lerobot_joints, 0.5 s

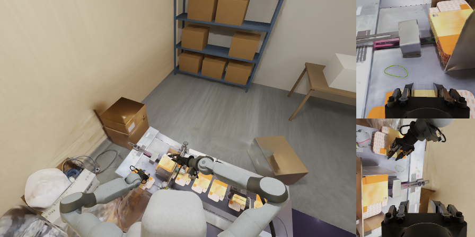R joints 51 42 -97 108 -4 6 -8, 543 38 346, 43 74 -52, 9 54 84, 49. L joints 7 -31 56 -100 -70 33 -26, 545 243 76, 63 -11 -77, -45 -86 -25, 44. Camera -58 -47 1362, 70 4 -71, 8 -100 1
{"right_j1.pos": 50.6, "right_j2.pos": 42.5, "right_j3.pos": -97.1, "right_j4.pos": 108.1, "right_j5.pos": -4.2, "right_j6.pos": 5.5, "right_j7.pos": -8.1, "right_grip.pos": 55, "left_j1.pos": 7.1, "left_j2.pos": -30.9, "left_j3.pos": 56.1, "left_j4.pos": -99.5, "left_j5.pos": -70.0, "left_j6.pos": 32.6, "left_j7.pos": -25.8, "left_grip.pos": 49}

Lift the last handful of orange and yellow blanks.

{"right_j1.pos": 50.6, "right_j2.pos": 42.5, "right_j3.pos": -97.1, "right_j4.pos": 108.1, "right_j5.pos": -4.2, "right_j6.pos": 5.5, "right_j7.pos": -8.1, "right_grip.pos": 56, "left_j1.pos": 4.9, "left_j2.pos": -26.8, "left_j3.pos": 60.7, "left_j4.pos": -104.9, "left_j5.pos": -71.9, "left_j6.pos": 30.7, "left_j7.pos": -28.0, "left_grip.pos": 50}
